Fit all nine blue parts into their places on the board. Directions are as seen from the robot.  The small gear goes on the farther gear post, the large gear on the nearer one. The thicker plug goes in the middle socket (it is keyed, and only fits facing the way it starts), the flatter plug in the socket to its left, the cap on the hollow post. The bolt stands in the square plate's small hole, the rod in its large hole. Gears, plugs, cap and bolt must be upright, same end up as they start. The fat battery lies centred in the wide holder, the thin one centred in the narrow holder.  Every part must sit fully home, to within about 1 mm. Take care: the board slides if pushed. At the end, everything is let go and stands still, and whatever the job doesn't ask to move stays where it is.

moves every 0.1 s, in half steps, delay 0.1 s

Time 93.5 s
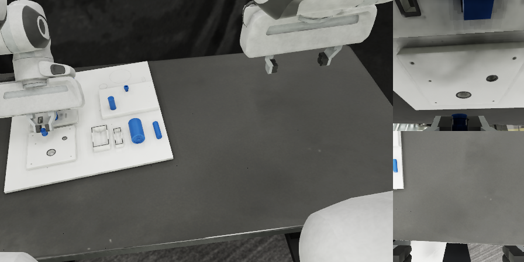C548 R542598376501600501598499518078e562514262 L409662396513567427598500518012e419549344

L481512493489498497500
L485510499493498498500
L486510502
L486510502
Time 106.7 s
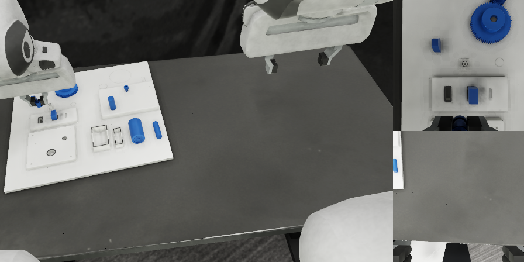C548 R542598376501600501598499518078e562514262 L403656417499600502597500524012e421529328

L497508568
L496506560
L497518545
L499526530
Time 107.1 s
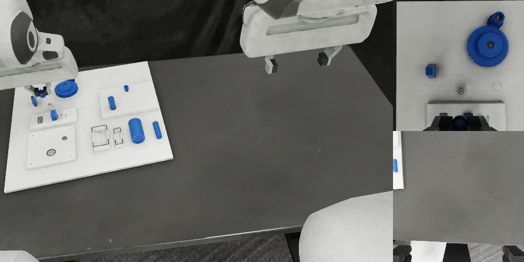C548 R542598376501600501598499518078e562514262 L402657426499600502597500523012e420535333

L500530519
L500528513
L501518510
L501512508
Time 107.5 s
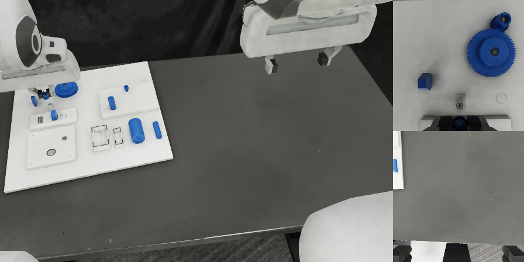C548 R542598376501600501598499518078e562514262 L401662428500600501597500523012e419539337

L501510508
L500510506
L502512506
L502514506
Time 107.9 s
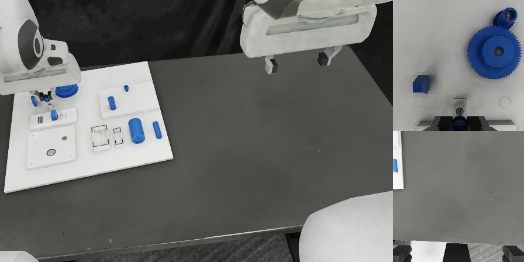C548 R542598376501600501598499518078e562514262 L401665429500600500597500523012e419541338

L500508506
L500502506
L500498506
L500494506
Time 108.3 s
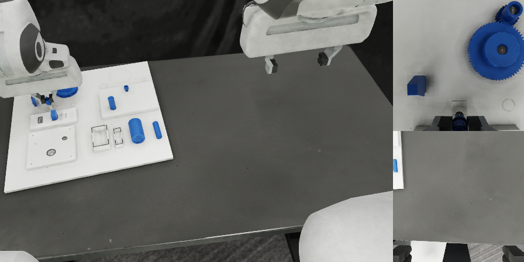C548 R542598376501600501598499518078e562514262 L402667429500600500597500523012e419542339

L500494506
L501496504
hold
hold
